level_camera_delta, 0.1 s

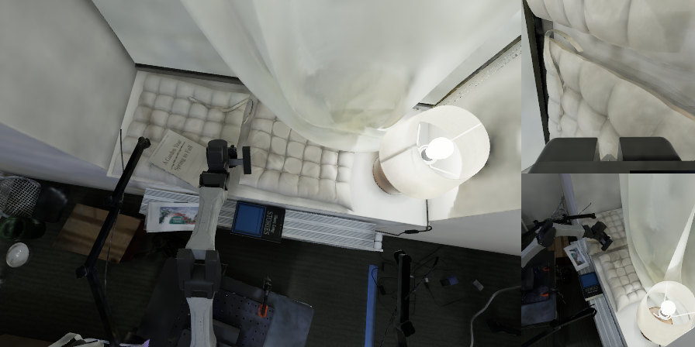R -177 952 329, -2 72 69, 3 69 -72, 0. Camera 1046, 0 97 24, 100 0 0

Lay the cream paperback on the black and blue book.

R497504495497500501500
